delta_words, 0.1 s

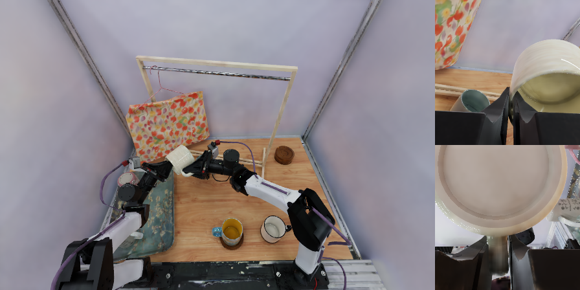R -136 571 371, -98 1 21, 2 100 4, 15. L -216 589 426, 46 -29 84, 68 -50 -54, 6. Camera 873, -2 75 66, 100 3 0

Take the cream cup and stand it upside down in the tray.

R right 0 tipaway 0 close 15 L right 0 tipaway 0 close 6
